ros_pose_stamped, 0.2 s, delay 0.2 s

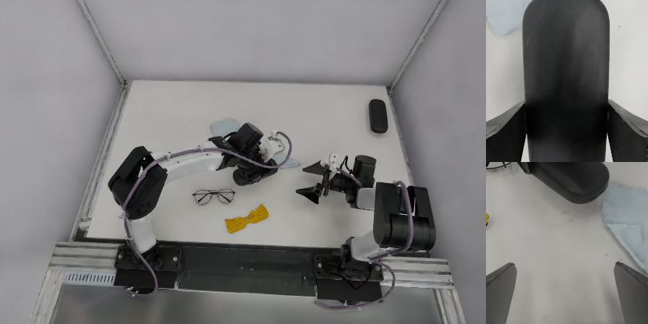R 259 -174 79, 31 93 -17, 95 -32 -2, 81. L 289 -16 73, 28 -49 -82, -89 -46 -3, 63. Camera -182 -12 960, 49 4 -87, 5 -100 -2
right_pose: {position: {x: 0.2587, y: -0.1740, z: 0.0793}, orientation: {x: -0.624, y: -0.441, z: -0.520, w: 0.381}}
right_gripper: {position: 0.0814}
left_pose: {position: {x: 0.2893, y: -0.0162, z: 0.0734}, orientation: {x: 0.813, y: -0.501, z: 0.261, w: 0.142}}
left_gripper: {position: 0.0626}

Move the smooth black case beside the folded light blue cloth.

right_pose: {position: {x: 0.2586, y: -0.1739, z: 0.0793}, orientation: {x: -0.624, y: -0.442, z: -0.520, w: 0.381}}
right_gripper: {position: 0.0822}
left_pose: {position: {x: 0.2856, y: -0.0445, z: 0.0836}, orientation: {x: 0.676, y: -0.660, z: 0.234, w: 0.231}}
left_gripper: {position: 0.0211}
